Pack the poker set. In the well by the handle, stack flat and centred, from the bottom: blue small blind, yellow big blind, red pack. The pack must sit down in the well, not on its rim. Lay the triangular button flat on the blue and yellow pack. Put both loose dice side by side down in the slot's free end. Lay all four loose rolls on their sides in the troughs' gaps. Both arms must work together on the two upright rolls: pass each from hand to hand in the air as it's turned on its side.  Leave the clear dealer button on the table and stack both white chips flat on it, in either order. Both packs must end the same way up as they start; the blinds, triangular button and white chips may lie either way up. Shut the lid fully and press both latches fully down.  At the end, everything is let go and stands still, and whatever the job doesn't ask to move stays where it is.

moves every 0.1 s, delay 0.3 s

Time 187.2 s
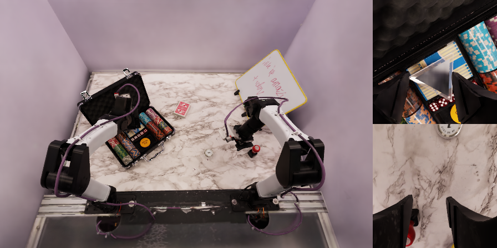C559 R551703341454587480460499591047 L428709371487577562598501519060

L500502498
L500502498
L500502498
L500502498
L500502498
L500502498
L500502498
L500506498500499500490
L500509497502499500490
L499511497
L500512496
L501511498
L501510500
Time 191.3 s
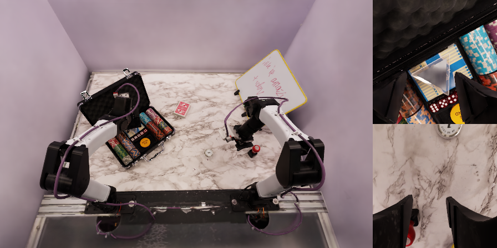C559 R551703341454587480460499591047 L429706373486575565598501520068

L539505512494511502506
L540500516496511501506
L541494519498511500505
L543493520499513500500
L544495518499514500500
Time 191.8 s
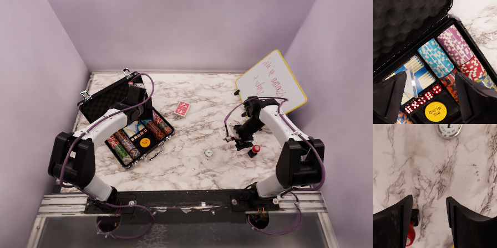C559 R551703341454587480460499591047 L445700380495575566600501507071

L544495517498515501500
L545495517498515501505
L545495517498515501505
L544496516498515501500
L544497515497516501500
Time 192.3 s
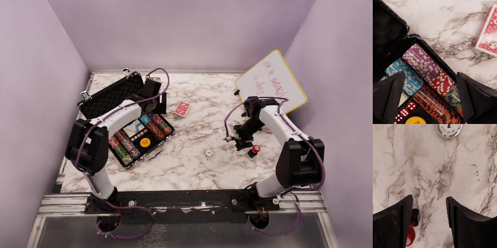C559 R551703341454587480460499591047 L460700389503575566600501495074

L545497515497516501500
L545496515497516501500
L545498514497517501505
L543500511497517501505
L538502508497516502500
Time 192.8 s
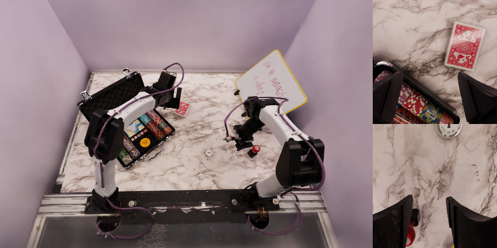C559 R551703341454587480460499591047 L476700398512575565598501481078

L529502504497514502500
L519506499497511502500
L512509496497508501500
L508511495498506501500
L508511496498505501500
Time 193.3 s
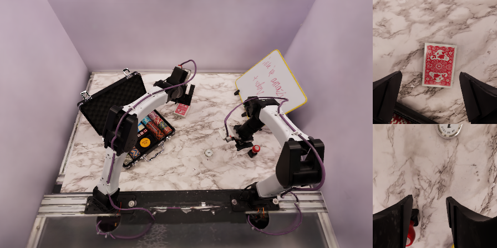C559 R551703341454587480460499591047 L490702405520576562595501468082

L508511497499505500500
L508512497499505500500
L508512497500505500500
L508511498500505500500
L509511498500505500500
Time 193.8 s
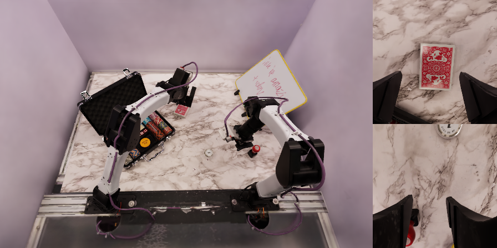C559 R551703341454587480460499591047 L491705405520577560594501466082

L508508498500505500500
L507506497500505500500
L506503497500505500500
L507502497500505500500
L506501497500505500500
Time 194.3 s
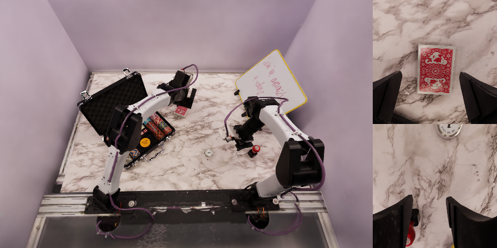C559 R551703341454587480460499591047 L492709405521577561594501466082

L506501497499504500500
L506501497499504500500
L504501497
L503500498
hold
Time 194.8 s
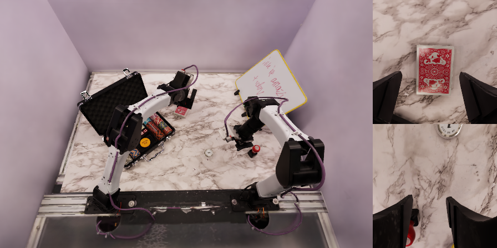C559 R551703341454587480460499591047 L493709405522577560593501464082

hold
hold
hold
L499498501
hold
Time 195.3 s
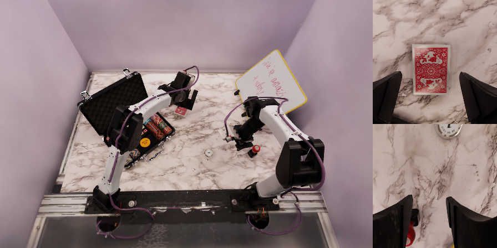C559 R551703341454587480460499591047 L494710405523577559592501462082

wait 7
L499509500
L499518500
L499526500
L499534499
L499530500
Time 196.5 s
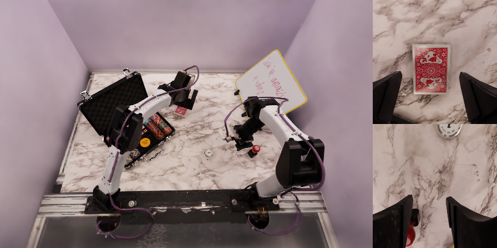C559 R551703341454587480460499591047 L494709405523577559592501462082

L500522501
L501511503
L501505503
L500504501
L499505500
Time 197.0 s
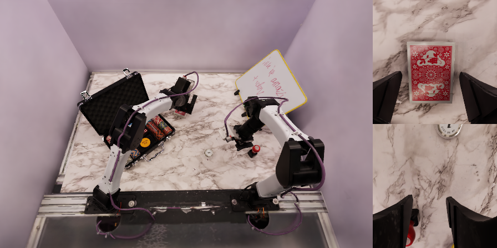C559 R551703341454587480460499591047 L493718404522579558592502462082

L499506499501500500488
L499504500501500500488
L500500501501500499490
L500498502
L500498501
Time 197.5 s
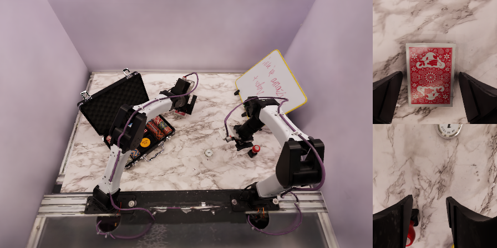C559 R551703341454587480460499591047 L493720404523578558592501462076

L500498500
L500498499
L500498499500500500483
L500498499500500500483
L500498500500500500487
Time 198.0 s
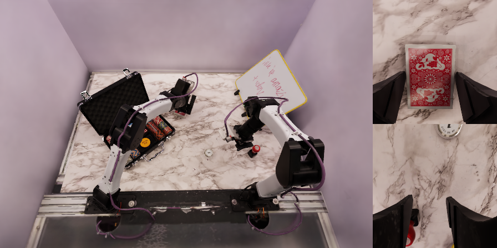C559 R551703341454587480460499591047 L494720404523577559592501462071

L500498500500500500490
L499498500500500500490
L500498500500500500490
L500477500
L500457499
L497438496
L496421495
L484419481503505497490
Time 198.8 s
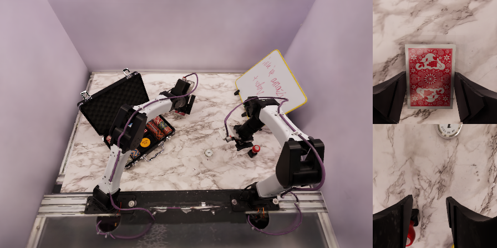C559 R551703341454587480460499591047 L494720404523577559592501462064

L473425468504508496490
L466445459503511496490
L463465460503511497490
L466481467503511497490
L471491470503512497490
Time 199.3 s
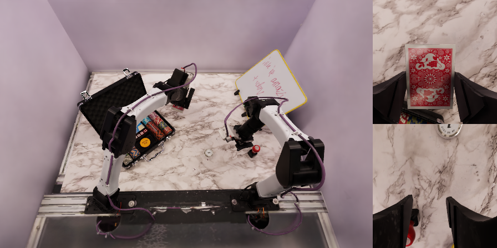C559 R551703341454587480460499591047 L490699397526577558591500458064

L474490471505513496490
L476485473507513494490
L476482474508513494490
L477482475508513493490
L477485475508513494490
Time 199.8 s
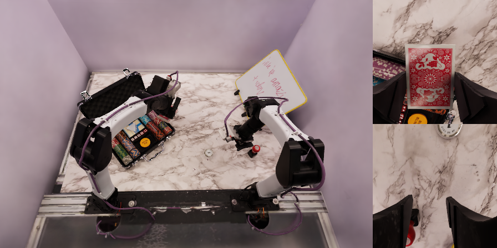C559 R551703341454587480460499591047 L475697381532579552586499449064

L477491473507513494490
L476494472506513495490
L477496471506514495490
L478502472506514495490
L480507474505514495490
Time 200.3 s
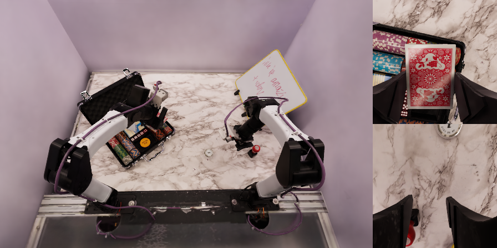C559 R551703341454587480460499591047 L463695367542575551579497439064

L484510477505513495490
L490508484505511495490
L496509491505509496490
L501508497505508496490
L502508501505506496490
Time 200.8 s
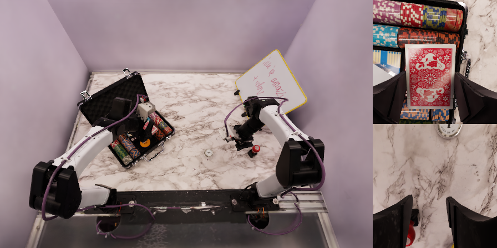C559 R551703341454587480460499591047 L452699355549573547573496431064

L502507502504505497490
L502506503504504497490
L502504503504504497490
L502505503503503497490
L501505502502503497490
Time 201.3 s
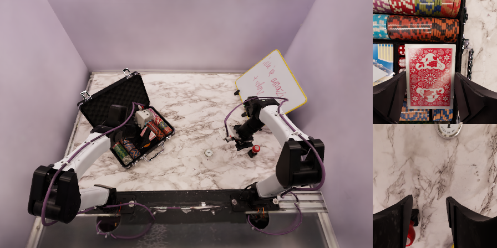C559 R551703341454587480460499591047 L450705352553572546569496428064

L501505502502503497490
L502503503502503497490
L502502503502503497490
L503500503502502497490
L503500503501502497490
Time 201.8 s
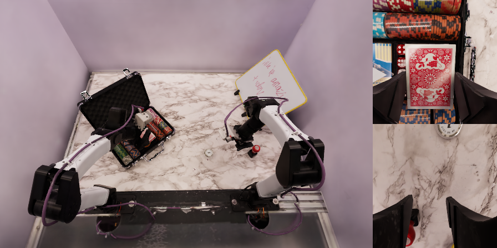C559 R551703341454587480460499591047 L450707351553571546568497427064

L503500502501502498490
L503499502500502498490
L502499502
L502500502
L501499502
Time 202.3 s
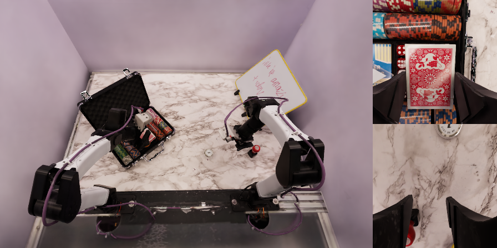C559 R551703341454587480460499591047 L450707352554570547567497426064

L501498502
L501497502
L500497502
L500497502
L501503503
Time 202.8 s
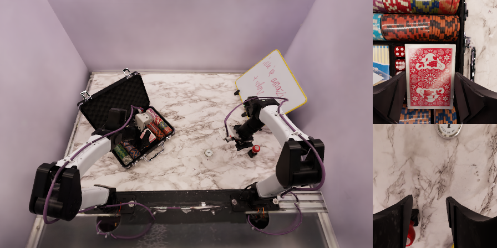C559 R551703341454587480460499591047 L450708352556569545566496425064

L501508504
L501508504
L500511502501500501490
L499512500
L499512498
L495513495
L492511493
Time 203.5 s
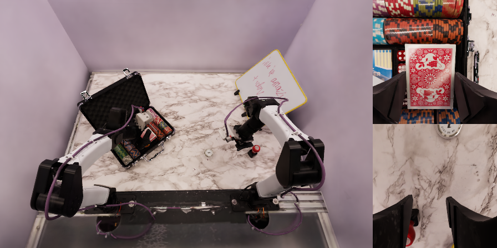C559 R551703341454587480460499591047 L451709354556568547566497425064

L492510493
L494509492
L497507492
L499507492
L499507493
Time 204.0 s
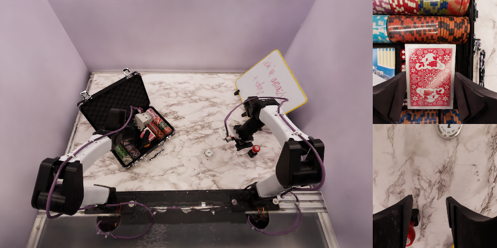C559 R551703341454587480460499591047 L449711354556568548566498425064

L500508493498500504490
L502509494498499506490
L502509494498499506490
L500509494498499506490
L499508494497499504490
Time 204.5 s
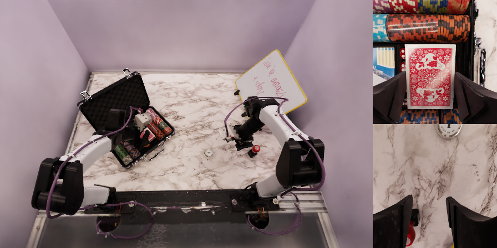C559 R551703341454587480460499591047 L449711354556568547566498425064

L498507494497499503490
L498507494497498503490
L498507494497498503490
L498507494497499503490
L498507494497499502490
L498506495497499501490
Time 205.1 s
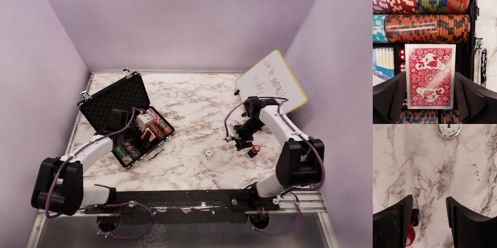C559 R551703341454587480460499591047 L450711354553570548566501425064

L498506495497499501490
L498506495497499501490
L498505495497499500490
L498505495497499500490
L498505495497499500490
L498505495497499500490
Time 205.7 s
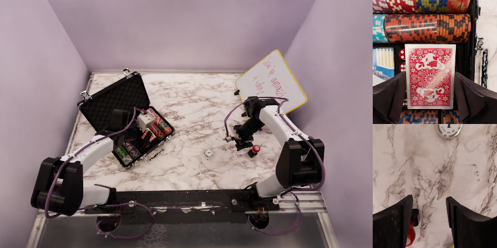C559 R551703341454587480460499591047 L450712354552570548566503425064

L499505495497499500490
L499505495497499500490
L499505495496499500490
L498505495496499500490
L499500498497500499490
L500495501498500497490
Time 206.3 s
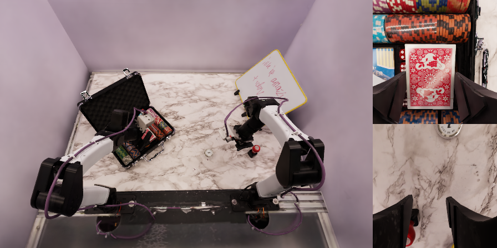C559 R551703341454587480460499591047 L450712354552570549566503425064

L503494498497500496490
L505494496496501495490
L506494494496501495490
L506494495496501495490
L506494495496500495490
L506494495496501495490
L506495495496501495490
L506495495496501495490
L506495495496501495490
L505495495497501495490
L505495497498501496490
L503495500
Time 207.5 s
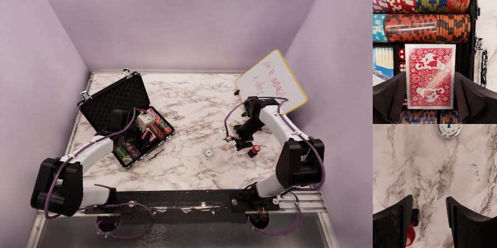C559 R551703341454587480460499591047 L450712354553570548567501425064

L501492509505501499490
L499493511506500501490
L498493512507500502490
L498493512507500502490
L498493512507500502490
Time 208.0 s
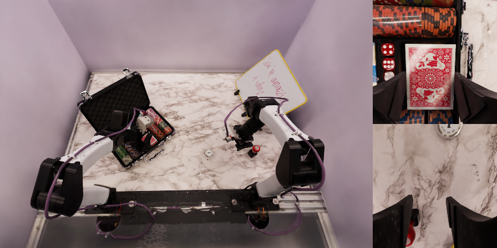C559 R551703341454587480460499591047 L452713349557571541566491425064

L498493512507500502490
L498493511506500502490
L499493511506500501490
L500493509505500500490
L501494507504501499490
L502495505503501499490
L502496503
